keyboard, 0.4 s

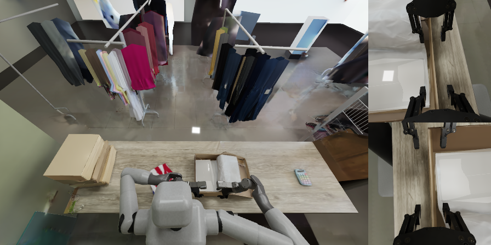R 260 1093 237, -56 83 0, 2 1 100, 40. L 138 1085 241, 71 70 -3, -2 -2 -100, 39. Camera 1214, 1 78 63, 100 -1 0

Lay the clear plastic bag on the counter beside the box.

R> d2 r25 w26 e2 l1 z7 L> a37 r7 w31 l4 z9
